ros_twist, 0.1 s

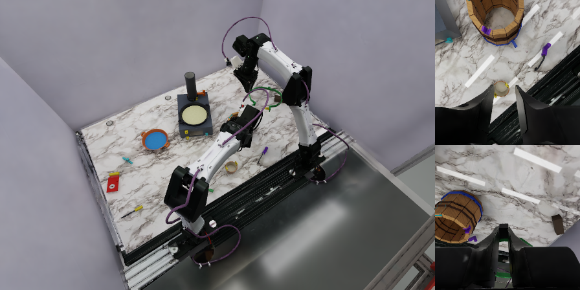R 427 -250 172, 17 11 -98, 38 -92 -4, 14. L 192 -38 176, 46 -43 -78, -69 -72 0, 37. Camera -183 311 940, 45 -29 -85, -54 -84 0

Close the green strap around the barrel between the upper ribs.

right_twist: {linear: {x: -0.030, y: 0.015, z: 0.023}, angular: {x: -0.03, y: 0.05, z: -0.71}}
right_gripper: {position: 0.000}
left_twist: {linear: {x: -0.004, y: 0.001, z: 0.000}, angular: {x: 0.00, y: 0.00, z: 0.00}}
left_gripper: {position: 0.038}
